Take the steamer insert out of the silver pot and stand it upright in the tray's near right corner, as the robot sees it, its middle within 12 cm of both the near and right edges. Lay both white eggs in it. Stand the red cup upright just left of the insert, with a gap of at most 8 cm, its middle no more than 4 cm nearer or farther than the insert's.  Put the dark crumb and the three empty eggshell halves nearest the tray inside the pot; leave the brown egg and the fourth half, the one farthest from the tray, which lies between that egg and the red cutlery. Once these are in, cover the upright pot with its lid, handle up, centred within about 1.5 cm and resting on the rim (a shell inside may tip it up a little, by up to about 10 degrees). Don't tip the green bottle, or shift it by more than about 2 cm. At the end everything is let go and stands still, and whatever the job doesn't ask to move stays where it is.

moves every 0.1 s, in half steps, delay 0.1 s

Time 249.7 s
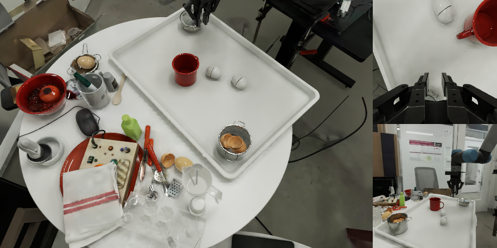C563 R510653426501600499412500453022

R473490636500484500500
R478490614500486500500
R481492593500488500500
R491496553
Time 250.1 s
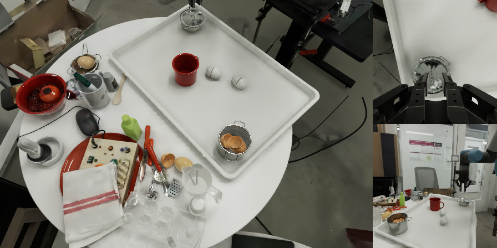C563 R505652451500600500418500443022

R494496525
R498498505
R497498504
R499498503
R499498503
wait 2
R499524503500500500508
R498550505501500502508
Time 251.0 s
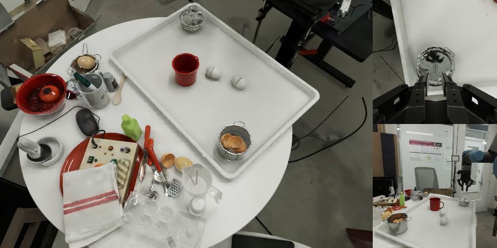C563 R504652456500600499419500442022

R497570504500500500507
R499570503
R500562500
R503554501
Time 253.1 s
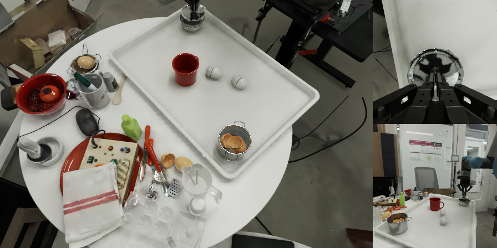C563 R504662455500600499419500442004

R524450367
R528482352
R530492351
R530500351
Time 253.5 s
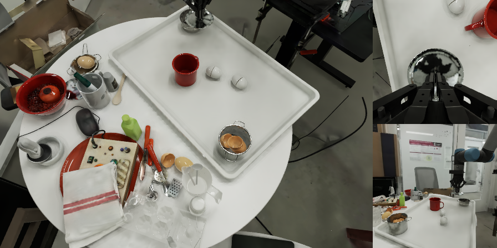C563 R509651430500600499419500442004

R529502350
R529504350
R529504350
R530504351
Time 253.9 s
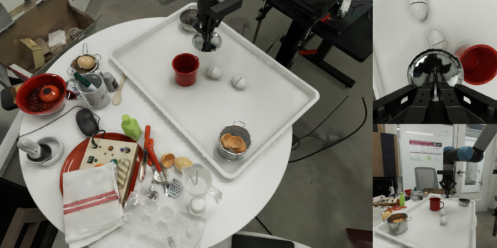C563 R515652403500600499419500442004

R530504351
R530506351
R530504351
R530506351
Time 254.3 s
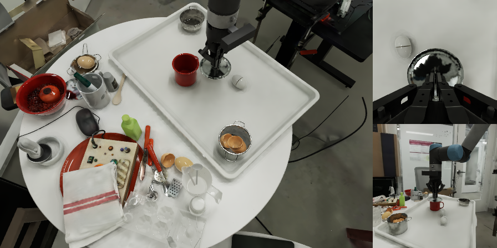C563 R520653377500600499419500442004

R531504353
R530506351
R532504351
R531506358
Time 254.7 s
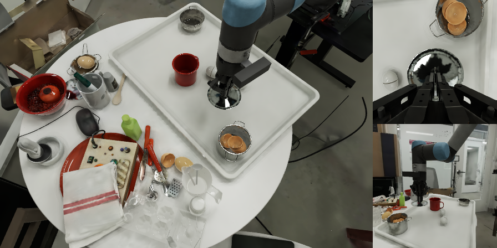C563 R525653350500600499419500442004

R531506364
R525506387
R520504407
R512502450
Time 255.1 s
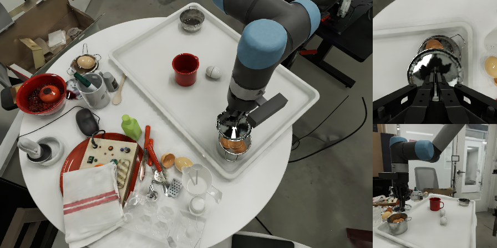C563 R530654328500600499419500442004

R508502479
hold
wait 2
R499520498
R499542498
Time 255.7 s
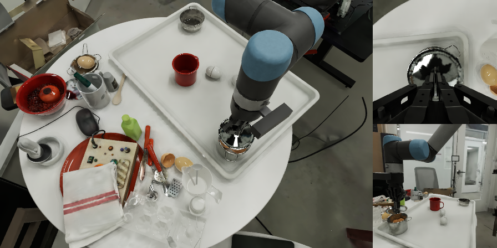C563 R531655323500600500419500442004

R499550498
R502542499
R503528501
R503522501
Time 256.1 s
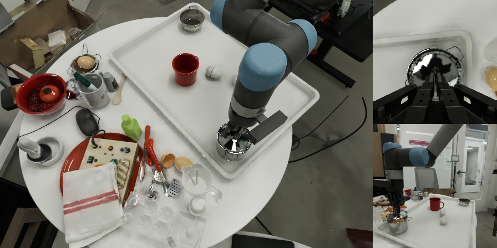C563 R531661323500600500419500442004

R501512502
R500506500
hold
hold
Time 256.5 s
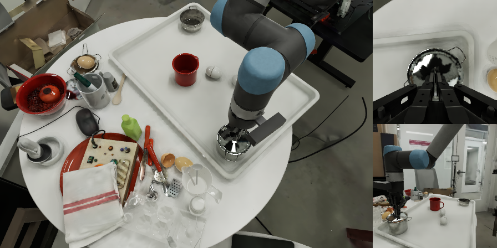C563 R531664323500600500419500442004

R501502502502500499522
R501500502502500499522
R503472505500500500522
R502444510500500500510
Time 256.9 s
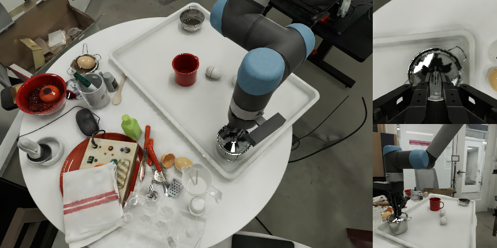C563 R531664323500600500419500442020

R511438557
R517452602500498500500
R522472642
R520480643498496501500
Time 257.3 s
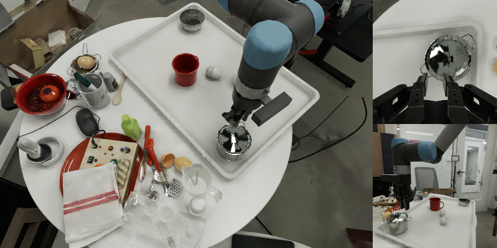C563 R534655335501600501419501441025

R521492645500496500500
R521496645500494500500
R521498640
R521498634499496503500
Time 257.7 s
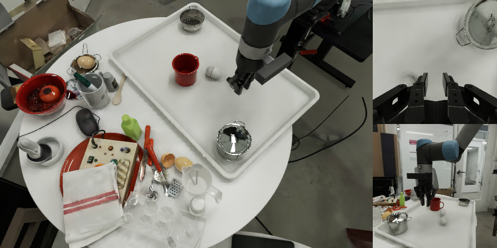C563 R538655361501600501421501439025

R516496610
R511496590
R503496549
R499496522
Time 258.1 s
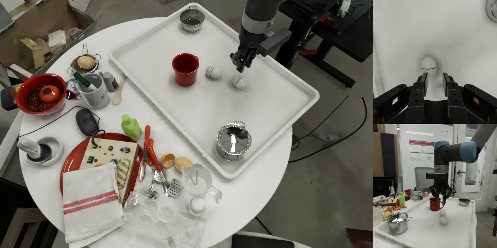C563 R541655379500600501422500438025

R496496502
R496496502
R496496502
hold
hold
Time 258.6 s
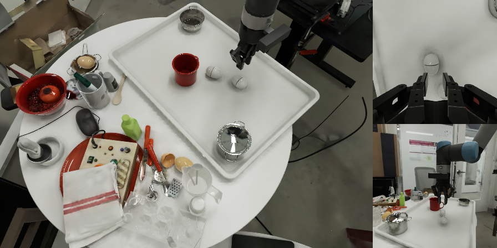C563 R541655381500600500422500438025

hold
hold
R506526504500492500535
R513552509500488500535
R516578510499486498533
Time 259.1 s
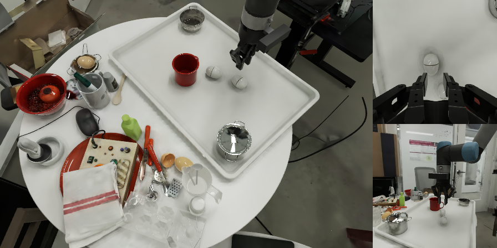C563 R542656382499600500423500436033

R511582508499492498522
R506576504499496498511
R504566503
R503554501
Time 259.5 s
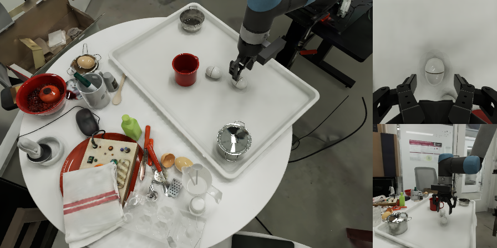C563 R543670383500600500427500432060

R503550501
R504540498
R502532499
R502518499
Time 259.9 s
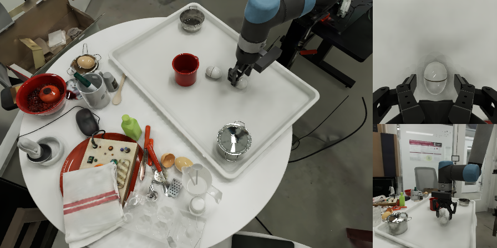C563 R543678383500600500426500432060

R502510499
hold
hold
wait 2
R502502499500500500460
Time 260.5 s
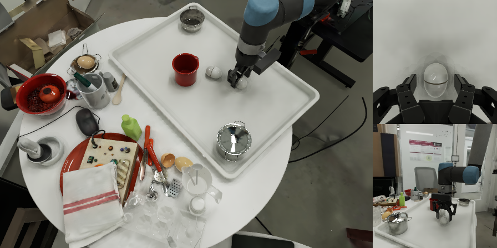C563 R543679383500600500426500432060

R501500497500500500460
R500500500500500500460
R500500500502500499460
R503494501502500499464
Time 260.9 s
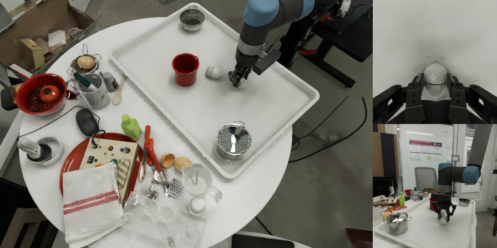C563 R543679383500600500426500432036

R500498500500500500464
R503494501500500500464
hold
hold
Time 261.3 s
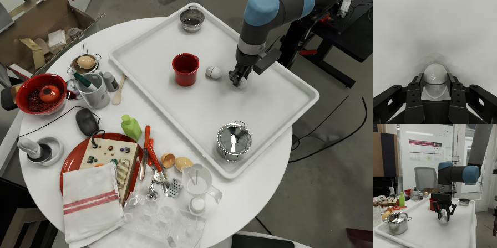C563 R544679383500600500426500432036

R499470503
R499440503
R484404523498502505490
R474392543497506508490
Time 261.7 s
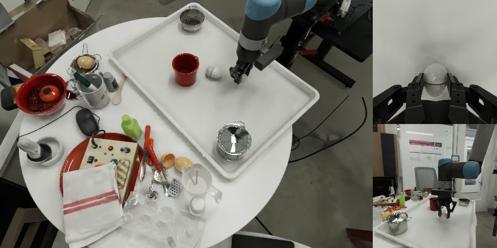C563 R543672383500600500426500432036

R451406580494512511490
R441428600495516513490
R429462622493518514490
R427476622492518517490
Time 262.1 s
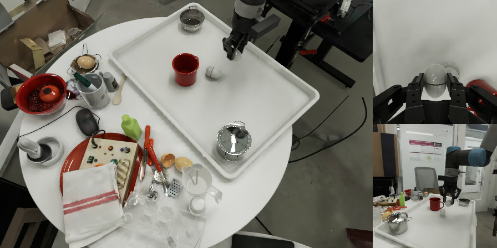C563 R536658395494600498423494437036

R424490626491518518490
R426492625491518518490
R425494628490518516490
R427496627490516516490
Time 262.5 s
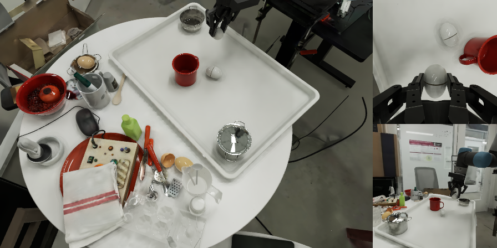C563 R521655419482598493417481448036

R426498625490516516490
R428500624489516514490
R431508618489518514490
R435516612489516514490
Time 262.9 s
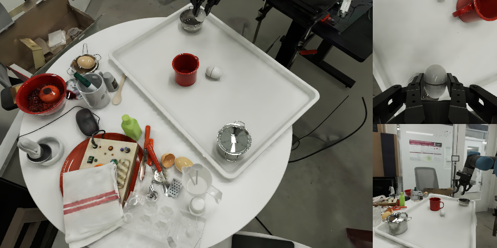C563 R508654442472595489414470458036

R452534582492512511490
R464544561494508507490
R484534527
R493514514
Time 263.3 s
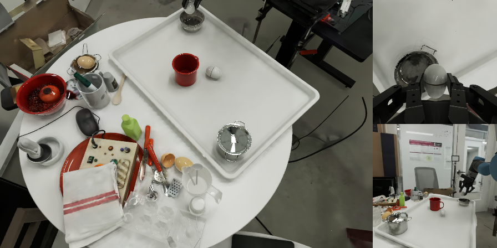C563 R500660456465593487414463466036

hold
hold
R498524501
R499546503
R499560503
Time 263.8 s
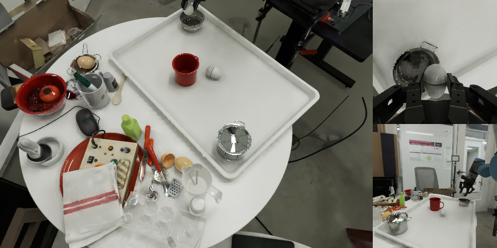C563 R499662456465593487414462466036

R501552502
R500538500
R500528500
R500514500
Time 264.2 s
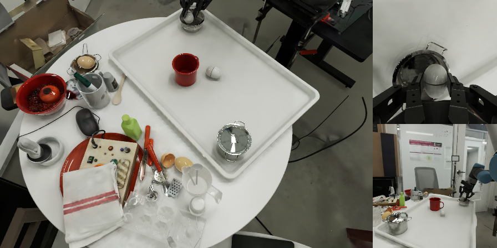C563 R499672457465593487414462466036

R500508500
hold
hold
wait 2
R500500500499500498514
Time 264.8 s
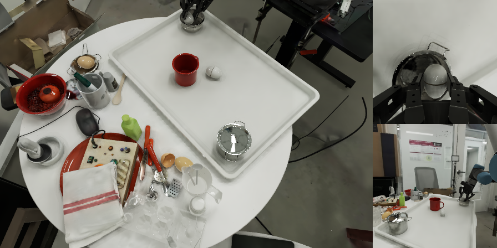C563 R499673457465593487414462466036

R500498500499500498511
R500470500500498500511
R499442498500498500506
R515422460506490495500
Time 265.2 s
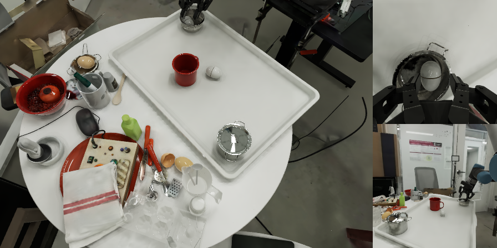C563 R499671456465593486414463466047

R528424423513480490500
R544442382517470485500
R549460373519466484500
R554478365518464481500
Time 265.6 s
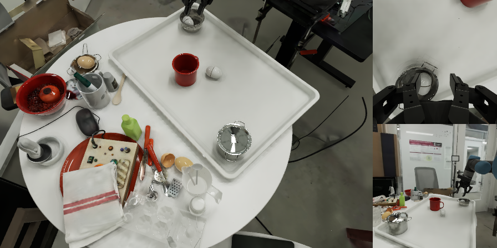C563 R503659446471595489416469455047

R552482365518462481500
R551486364515462480500
R551486364514464482500
R547488370511466482500
